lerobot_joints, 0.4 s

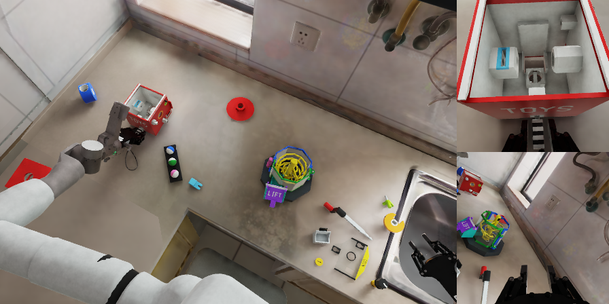R joints 92 97 -113 -91 59 -51 45, 411 -336 247, 54 84 -5, 71 -43 56, 27. L joints -84 100 119 -96 -84 9 -1, 408 564 19, 73 3 -68, 3 -100 -1, 27. Camera 99 26 1024, 36 19 -91, 47 -88 0
{"right_j1.pos": 91.9, "right_j2.pos": 97.1, "right_j3.pos": -113.4, "right_j4.pos": -91.2, "right_j5.pos": 59.2, "right_j6.pos": -51.0, "right_j7.pos": 44.7, "right_grip.pos": 39, "left_j1.pos": -84.5, "left_j2.pos": 100.5, "left_j3.pos": 119.1, "left_j4.pos": -96.1, "left_j5.pos": -84.1, "left_j6.pos": 8.7, "left_j7.pos": -1.3, "left_grip.pos": 39}

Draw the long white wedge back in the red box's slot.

{"right_j1.pos": 91.9, "right_j2.pos": 97.1, "right_j3.pos": -113.4, "right_j4.pos": -91.2, "right_j5.pos": 59.2, "right_j6.pos": -51.0, "right_j7.pos": 44.7, "right_grip.pos": 39, "left_j1.pos": -84.5, "left_j2.pos": 100.5, "left_j3.pos": 119.1, "left_j4.pos": -95.9, "left_j5.pos": -84.3, "left_j6.pos": 9.1, "left_j7.pos": -1.4, "left_grip.pos": 0}
